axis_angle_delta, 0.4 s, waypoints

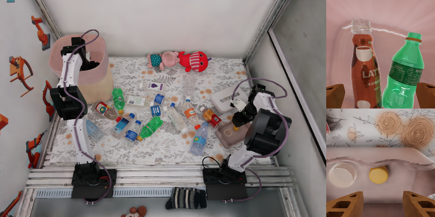R 254 -417 68, -1 0 -100, 43 -90 -1, 40. L 517 374 134, 31 4 -95, 27 -96 4, 74. Camera -167 4 958, 49 -2 -87, -1 -100 2

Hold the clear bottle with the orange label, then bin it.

right position: 1.3 -0.1 8.1; rotation: -0.11 -0.39 -0.91 26.5; gripper: 4.0
left position: 1.8 -0.8 15.1; rotation: -0.18 -0.66 0.73 33.9; gripper: 7.6
